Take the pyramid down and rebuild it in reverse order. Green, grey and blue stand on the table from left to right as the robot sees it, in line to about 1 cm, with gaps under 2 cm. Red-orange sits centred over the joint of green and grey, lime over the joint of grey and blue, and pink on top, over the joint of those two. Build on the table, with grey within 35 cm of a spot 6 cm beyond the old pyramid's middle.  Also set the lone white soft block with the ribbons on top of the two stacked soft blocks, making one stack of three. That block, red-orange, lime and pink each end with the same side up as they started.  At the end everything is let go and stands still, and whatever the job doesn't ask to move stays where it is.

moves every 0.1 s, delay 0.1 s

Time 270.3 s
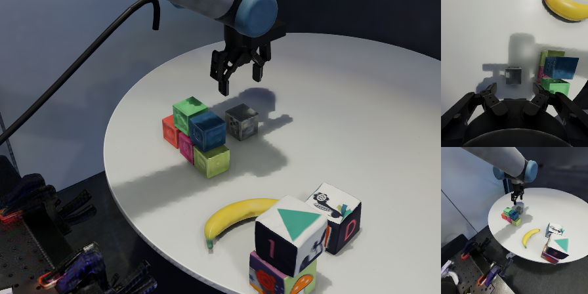C538 R509653493500600499421499438085

R410499457
R419500460
R441500470
R463499481
R480499489
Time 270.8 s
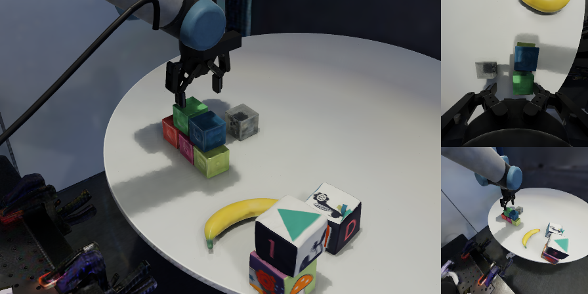C538 R487653482500600499421499438085

R490498495
R495498498
R497498499
R498498500
R499498500
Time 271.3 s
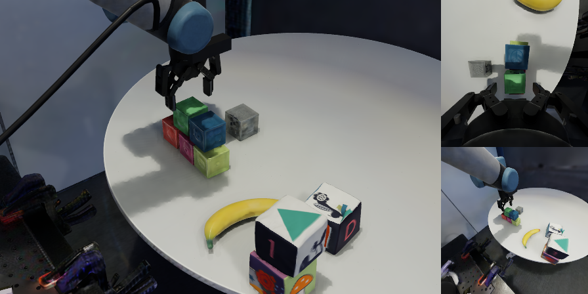C538 R485653481500600499421499438085

hold
hold
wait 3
R500505500
R500509501
R500513501
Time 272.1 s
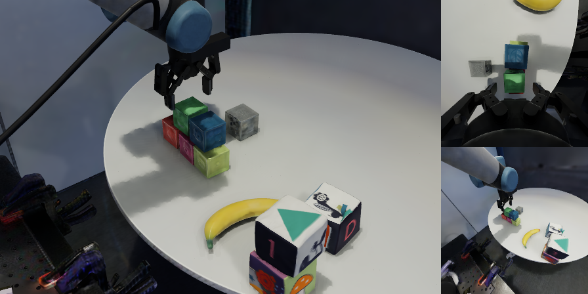C538 R485652481500600500422500438085

R500517501500499500500
R500519500
R499520500
R499520499
R499520499
